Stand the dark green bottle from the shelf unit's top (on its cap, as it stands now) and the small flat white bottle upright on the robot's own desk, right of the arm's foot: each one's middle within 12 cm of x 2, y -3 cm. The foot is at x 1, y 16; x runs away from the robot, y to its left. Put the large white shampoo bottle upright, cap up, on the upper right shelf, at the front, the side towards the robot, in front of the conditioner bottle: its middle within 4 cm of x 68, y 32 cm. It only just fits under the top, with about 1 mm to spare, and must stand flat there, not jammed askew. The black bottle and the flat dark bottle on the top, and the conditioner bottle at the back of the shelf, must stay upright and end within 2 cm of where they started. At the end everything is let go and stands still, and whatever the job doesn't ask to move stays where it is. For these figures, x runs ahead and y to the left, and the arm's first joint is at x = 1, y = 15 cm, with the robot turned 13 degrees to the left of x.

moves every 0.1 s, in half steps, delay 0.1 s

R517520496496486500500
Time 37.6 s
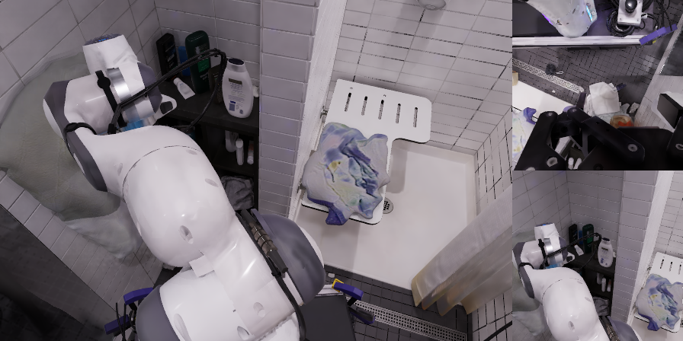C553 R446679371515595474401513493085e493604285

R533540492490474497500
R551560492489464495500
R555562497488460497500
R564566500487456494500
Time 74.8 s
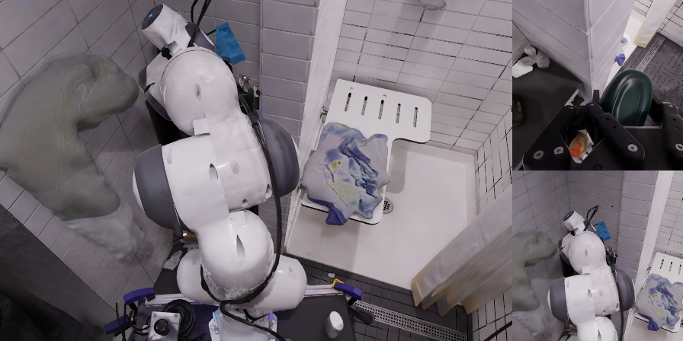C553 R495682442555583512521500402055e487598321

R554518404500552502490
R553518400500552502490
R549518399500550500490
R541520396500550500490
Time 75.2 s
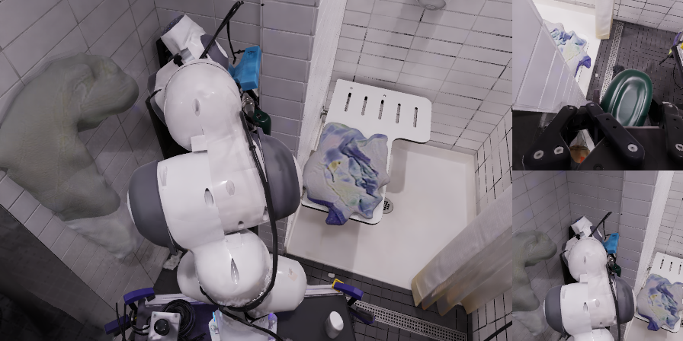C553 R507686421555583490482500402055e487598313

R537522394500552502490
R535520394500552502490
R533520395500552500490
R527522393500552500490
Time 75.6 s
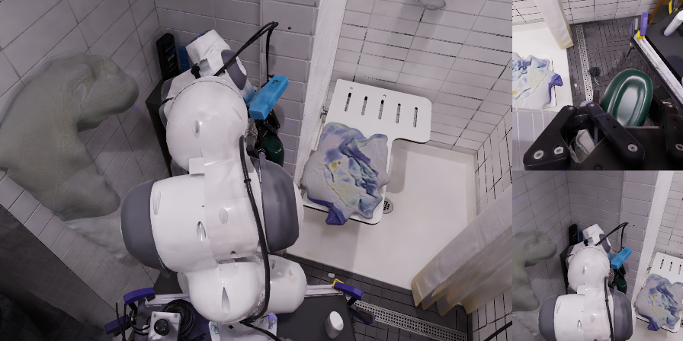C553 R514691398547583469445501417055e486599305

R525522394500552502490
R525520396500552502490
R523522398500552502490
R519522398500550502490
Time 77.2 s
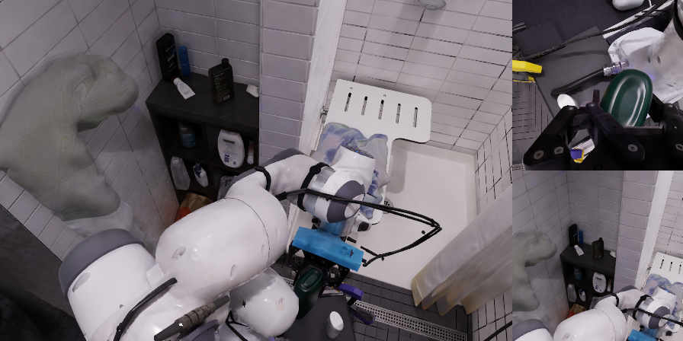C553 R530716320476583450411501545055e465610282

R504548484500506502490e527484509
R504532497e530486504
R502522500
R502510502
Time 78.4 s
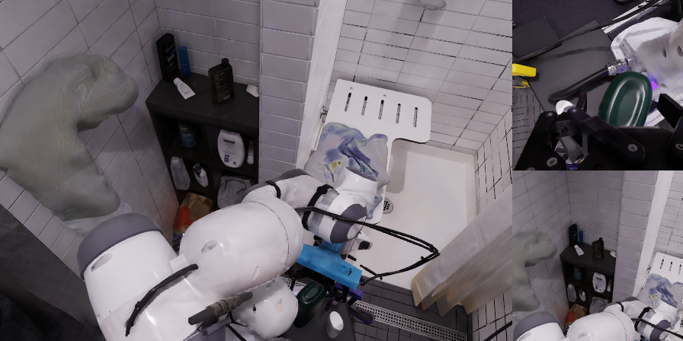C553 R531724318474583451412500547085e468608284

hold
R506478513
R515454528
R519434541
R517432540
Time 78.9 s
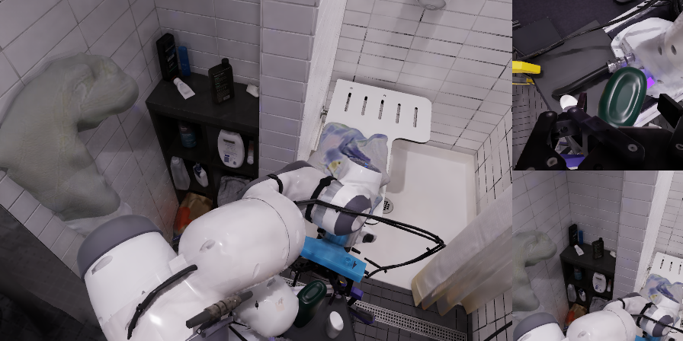C553 R534716322475583451412501547085e470608284

R516442536
R514446534
R509464523
R504476517
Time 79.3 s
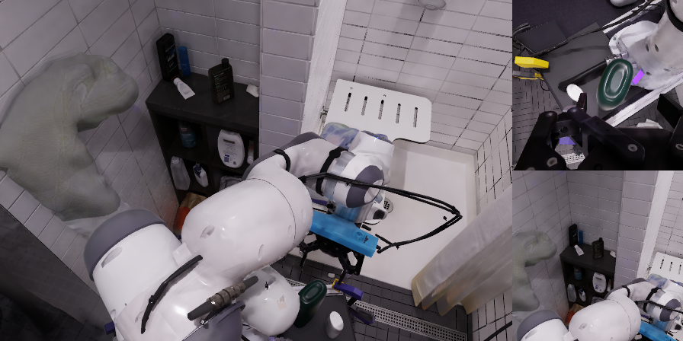C553 R537705328474583451412501547085e472606286

R501492508
R499498506
hold
hold
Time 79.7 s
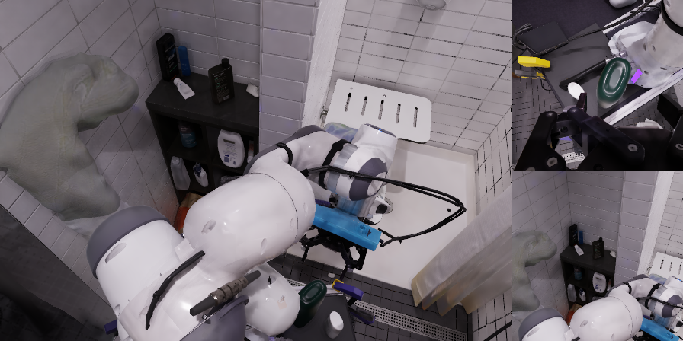C553 R537704329474583451412501547085e473606287

hold
hold
hold
hold
hold
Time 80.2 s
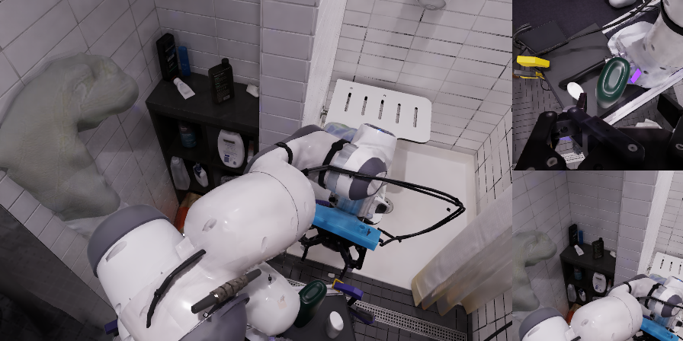C553 R537704329474583451412500547085e473606287

hold
hold
hold
hold
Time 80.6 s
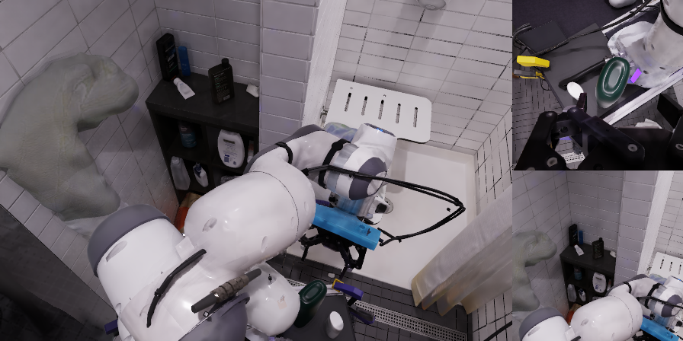C553 R537704330474583451412500547085e473605287

hold
hold
hold
hold
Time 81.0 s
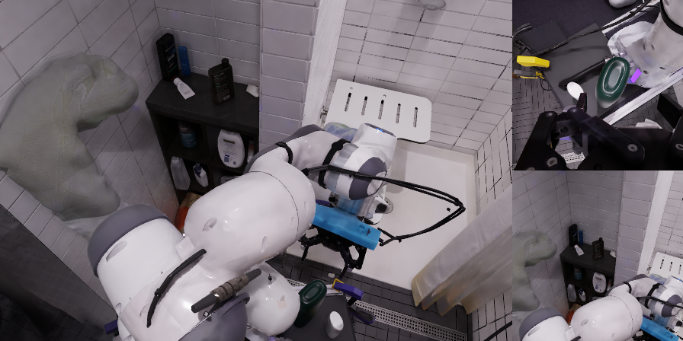C553 R537704330474583451412500547085e473605287

hold
hold
hold
hold
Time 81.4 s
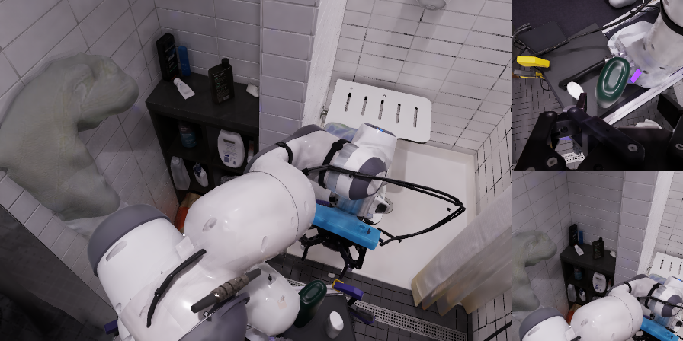C553 R537704330474583451412500547085e473605287

done
